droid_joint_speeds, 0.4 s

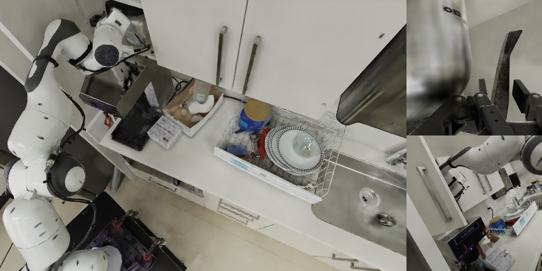R joints 48 36 -21 -60 76 154 -62, 741 538 607, 56 79 -25, -78 61 15, 37. Camera 338 -293 1185, 34 29 -89, 64 -77 -1

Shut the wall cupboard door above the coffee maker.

[0.05, -0.39, 0.02, -0.48, 0.07, 0.05, -0.23, 0.58]
